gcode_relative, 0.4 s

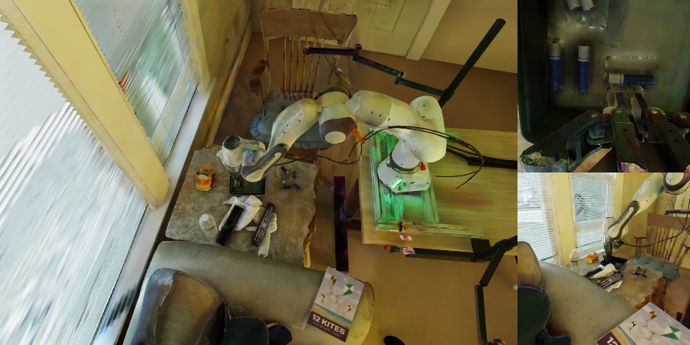R 699 22 30, 0 1 -100, -13 99 1, 13. Camera 519 729 1494, 5 -46 -89, -100 -10 0

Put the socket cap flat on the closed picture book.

G91 G1 X-4.4 Y-0.3 Z56.5 A0.0 B0.0 C0.0 S0.2
